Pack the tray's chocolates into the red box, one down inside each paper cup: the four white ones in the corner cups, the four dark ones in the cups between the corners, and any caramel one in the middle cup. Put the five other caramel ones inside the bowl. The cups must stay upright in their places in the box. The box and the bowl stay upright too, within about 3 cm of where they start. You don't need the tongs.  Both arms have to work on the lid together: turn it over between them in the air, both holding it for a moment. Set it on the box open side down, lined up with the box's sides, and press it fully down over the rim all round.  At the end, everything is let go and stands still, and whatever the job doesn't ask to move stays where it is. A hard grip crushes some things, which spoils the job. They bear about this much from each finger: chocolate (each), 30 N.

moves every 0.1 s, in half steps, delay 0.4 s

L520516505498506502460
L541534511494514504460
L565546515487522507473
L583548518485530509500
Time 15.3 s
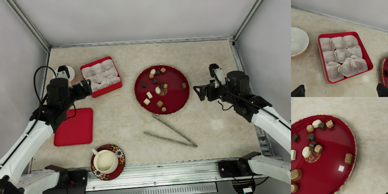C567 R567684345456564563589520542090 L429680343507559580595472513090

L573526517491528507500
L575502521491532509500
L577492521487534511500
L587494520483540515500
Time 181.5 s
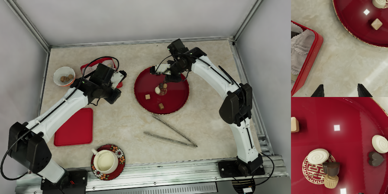C567 R526705367457590511500488599039 L469696339524591533576503435041

R495572570498508522500 L553512484487520507500
R490550555501504518500 L567514481487524507500
R489520539505502516500 L574518475487526509500
R482494527509500515500 L578520471485526509500
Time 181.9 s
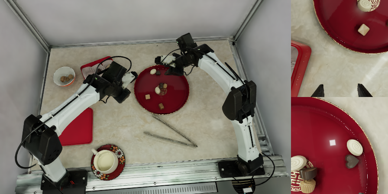C567 R528706377446583515508488599039 L479698340525593528569503428041

R479488519509498513500 L578522467485526509500
R483492515507498511500 L570524467485524509500
R485494513505498508500 L564526468487522509500
R487494511505498508500 L562534466487522509500
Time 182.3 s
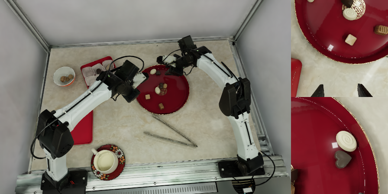C567 R529714382443581514512491599039 L492699340526594524561504421041

R489498507504498506500 L560538466487520509500
R494502506 L546536467489518507500
R498506502 L534536468489514507500
R500508500 L524532472490512505500
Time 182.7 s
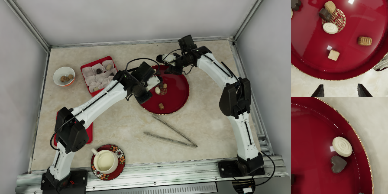C567 R528712383441579516512489599039 L505702339526595519552503415041

R502508498 L522526477492510503500
R502510498 L519524479494510504500
R502508498 L516522477494508504500
R502504498 L515518481494508502500
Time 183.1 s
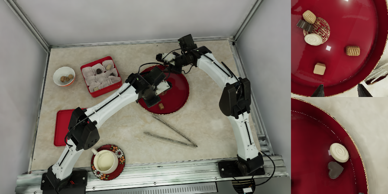C567 R527711384439577517511488599039 L513707336525596516546503411041

L515516483494508502500
L515516487494506502500
L515516485494506502500
L509516483494506502500
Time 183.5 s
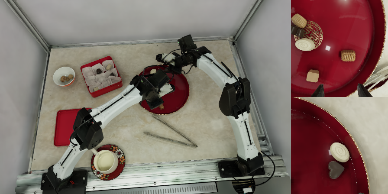C567 R527712384439578516511488599039 L516710334525596514544502410041

L503512482494506504500
L499510484494504504500
L499508486494504504500
L497508486494504504500
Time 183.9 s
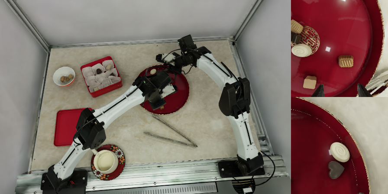C567 R527712384439578516511488599039 L518711334525596514542502410041

L497508486494504504500
L497508486494504504500
L497506490496504502500
L498504494
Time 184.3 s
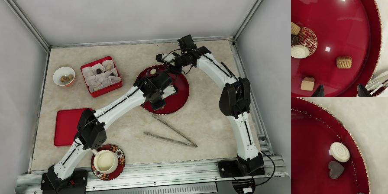C567 R527712384439578516511488599039 L519712334525596514542502409041

hold
hold
hold
hold
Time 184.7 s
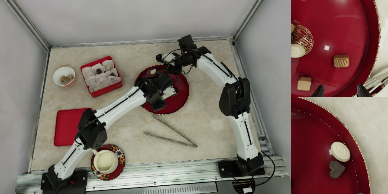C567 R527713384439578516511489599039 L519712333524596512540501409041

R494508502496512496500 L506524502
R490516501490524493500 L514548507
R486522501485534491500 L523572510
R482528501483540491500 L529588512
R482524501486532493500 L523572510
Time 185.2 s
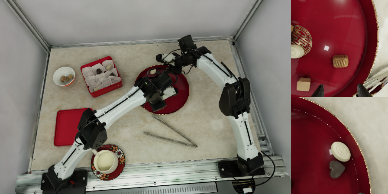C567 R527713384439578516511489599039 L519713332525596511540501408041

R482534505488532493500 L517540509
R483538511488532493500 L513508511502496496500
R487532513492528493500 L513492513504496494500
R485534515496520496500 L511492511504496494500
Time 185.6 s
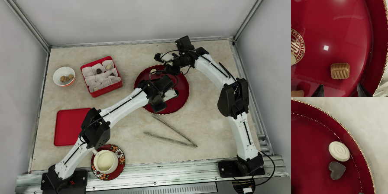C567 R525715383444581518525496597039 L521724333523597509539500408041

R485530511498512496500 L511492511504496494500
R485526515502508498500 L511494511504496496500
R485524513502506498500 L507494509
R485524509 L506496504
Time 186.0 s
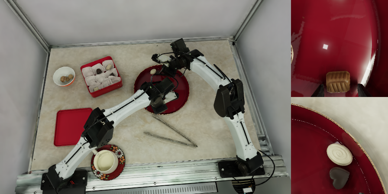C567 R523720383449584519536500593039 L521725333522597509539500408041

R485516511
R485514511 L498512500
R485516509 L500518500
R487516509 L500520502
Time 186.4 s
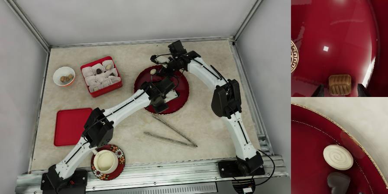C567 R522723384450584519538501593039 L523724334525596511540500408041

R489514507 L500516502
R489510507 L500508502
R491504507 L500500504502500500495
R491502509506502500500 L500498504502500500495
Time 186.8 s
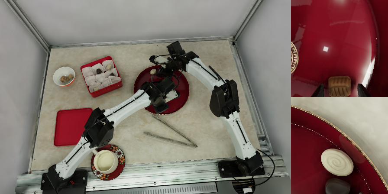C567 R521725385450584520538501592038 L523726334524596511541500409041

R491502507 L500498504502500500494
R491502507 L498498502502500500494
R493504508 L498498502502500500494
R496506504 L498500502500500500494
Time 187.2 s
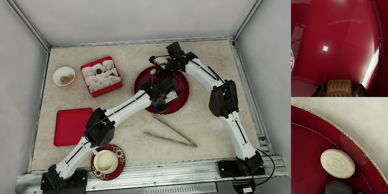C567 R521726385450584519538501592039 L523727334524596511541500409037

R500506502 L496500500500500500494
R502508500 L496500498500500502495
R504506498 L496500500500500502495
R504508496498500498495 L496500498500500502507
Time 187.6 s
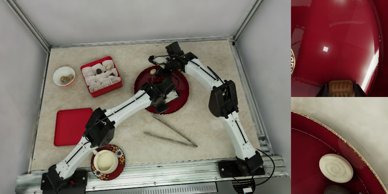C567 R519725386450584522538499592038 L524726334525596511541500409031

R504508496498500498495 L496500498
R504508496496500498494 L496500498
R502508496498500498494 L496500498
R502506496498500500494 L496500498
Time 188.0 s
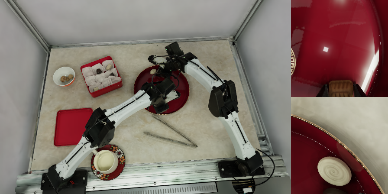C567 R519725386450583523539498592037 L524726334525596511541500409031

R502498498498500500494 L496500498
R502496498498500500494
R502496498498500500494
R502496498500500500494
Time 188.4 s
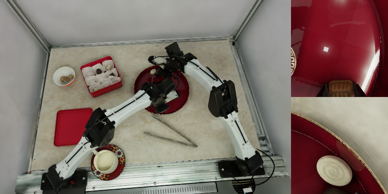C567 R519727386450584522539499592029 L524727334525596512541500409031

R502496498500500500495
R502496498498500500495
R502496498498500500507
R502496498
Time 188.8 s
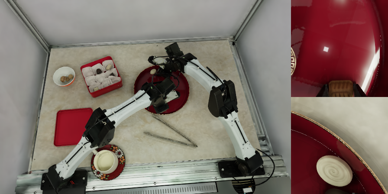C567 R519727386450584522539499592026 L524727334525596512541500409031

R502496498
R502496498
R500496498
R500496498
R498496500
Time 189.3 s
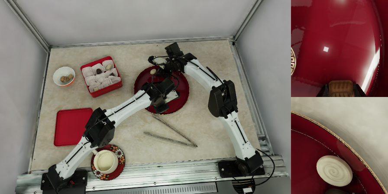C567 R519727386450584522539499592026 L524727334525596512541500409031

R498496502
R498496502
R498496504
R498496504
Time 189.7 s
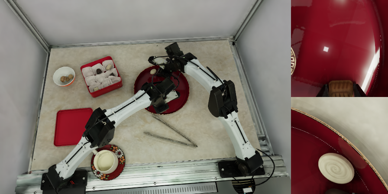C567 R520727385451584521539500592026 L523727334525596512541500409031

R496496502
R496496502
R496496502
R498496504
R498496504
R498496504
R496496502
R496498502
R498498502
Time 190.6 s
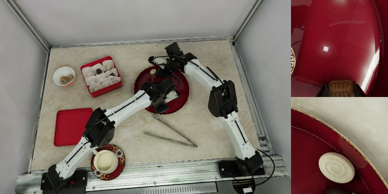C567 R520727385451584521539500592026 L523727334524596511541500409031

R498498504
R498498504
R498498502
R498498504
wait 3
L500474500502500496500
L498448498505500492500
L490422505507500490500
L491394519511498487500
L498384530513496483500
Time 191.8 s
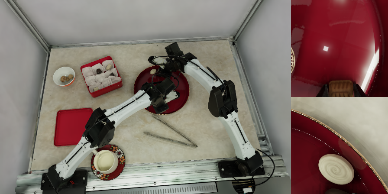C567 R519727385450584521539500592026 L523727334524596511541500409031

L485392547513496485500
R502504498 L468404564513494487500
L459412575513494489500
R500504498 L448422579515498493500
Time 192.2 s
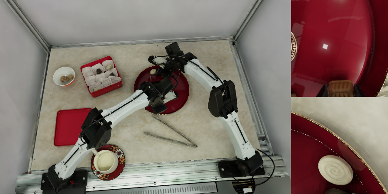C567 R519726386450584522539499592026 L520719331523597510541500409031

R500504498 L446428579516502495500
R500504498 L449438575516508495500
R502504498 L443446572516510497500
L441450574518512499500
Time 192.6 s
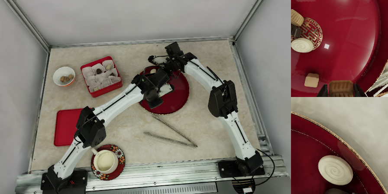C567 R519726386450584522539499592026 L512712339523597512545501411031

L441454574520514499500
R500504498 L439450574522514500500
R502504498 L439446572524516500500
R502504498 L439442570524516498500
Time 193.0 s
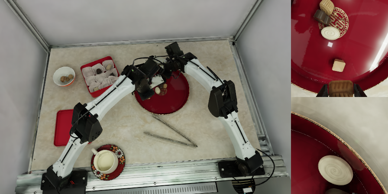C567 R519726386450584522539499592026 L501709347520597514543504410031

R502504498 L433436568526516498500
R500504496 L429434565526514500500
R500504496 L432438561524514500500
R502504498 L431444563524514502500
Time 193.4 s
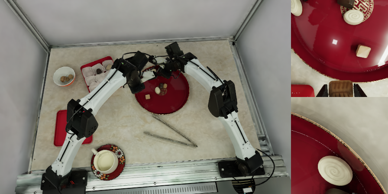C567 R519726386450584522539499592026 L490707355517597516539509408031

R502504498 L428452559522514504500
L428454555522514504500
L422456553520512505500
L418458551520512505500
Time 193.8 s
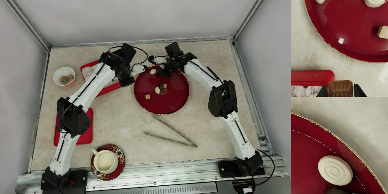C567 R519726386450584522539499592026 L478702362515597521534515407031

L420464551518510505500
R502478500 L417472546516508507500
R504460498 L415478546514506507500
R506448498 L423480541512506507500
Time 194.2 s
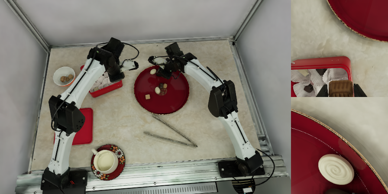C567 R519727385450584521539500592026 L466700367512596524530519407031

R499418490 L425492537508502505500
R491392481 L429502535504496502500
R485380483 L440508532502494502500
R468382468506504502500 L458526529
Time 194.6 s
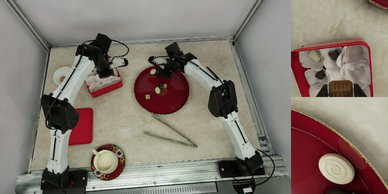C567 R520727385451585521539500592026 L453700371508597525528522406031

R447384452508506505500 L476542530
R442398446508508503500 L490554527504500498500
R436422441508510503500 L498560528
R435446447510510503500 L502554536510502497500
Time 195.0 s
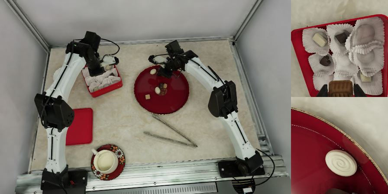C567 R519721383451585519539502592026 L442700373504597524531521407031

R451466459510512501500 L501546538512502497500
R467490482512512501500 L501548540512500495500
R480500503514510503500 L501548540514500495500
R491500517516510505500 L501548538512500495500
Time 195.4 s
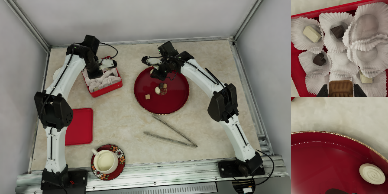C567 R509714372451585518540503592026 L441709372503598519530518406031

R494494524516508507500 L502538536512500497500
R492486526516506507500 L501524538512500495500
R494480526516506507500 L502520536512500495500
R492478524516504507500 L500522532510500497500
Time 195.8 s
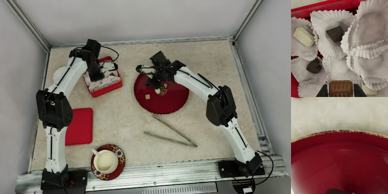C567 R505722366454587517541504591026 L441716372503598519530518406031

R497484520512504505500 L498522528508500497500
R497482520512504503500 L500518530508500497500
R499484516510504501500 L498518528508500497500
R501488516508504501500 L498524528508500497500
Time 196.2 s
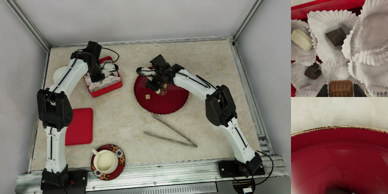C567 R505726367452586519542503591026 L441718373503598521530519407031

R501492514508504501500 L498530526508500497500
R503492514508504501500 L498528526506500496500
R503492512506504498500 L498522528508500497500
R505492510506504498500 L500516530508500497500
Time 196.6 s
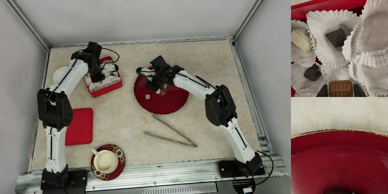C567 R504727367451585521542502591026 L441718373503597522530520407031

R507492509504504496514 L500516530508500497514
R507492509504504496508 L498516528508500497508
R508492507504504496505 L498516528506500496505
R506492506 L498516526506500496500
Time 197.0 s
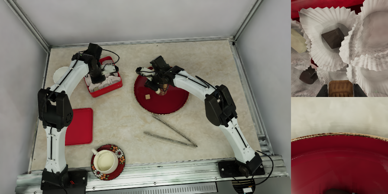C567 R503727368450584522542501591026 L441720373503598522530520407031

R506492504 L498516522
R504492502 L501510518
R502492502 L505500514
R502492500 L507492511
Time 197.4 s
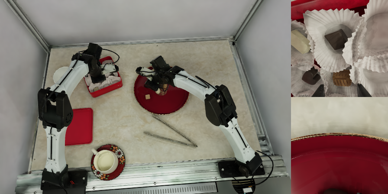C567 R503727369450584523542501591035 L441721374504597523530521407039

R502492500 L508492507
R502492500 L506494504
R502492500 L504496500
R500492498 L504496498
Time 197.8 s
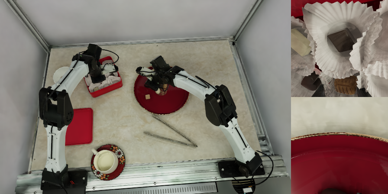C567 R504727369451584524543500590035 L440723376504597524531522407039

R500492498 L502498498
R498492498
R498494500
R496494500
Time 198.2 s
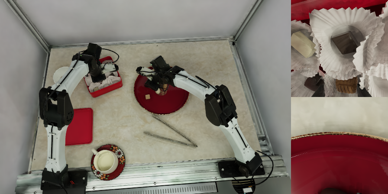C567 R504727369452584524544499590035 L441722377505597525531522407039

R496494500
R496494500
R496494502
R496494502
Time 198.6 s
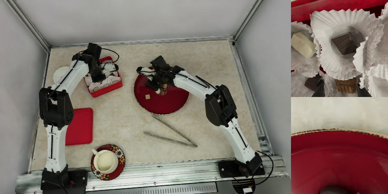C567 R505727369453585524544499590035 L441722377505597525531522407039

R494496502
R494496502
R496496502
R496496502
R496496502
R494496502
R496496502
R496496504
R498498504
R498498502
hold
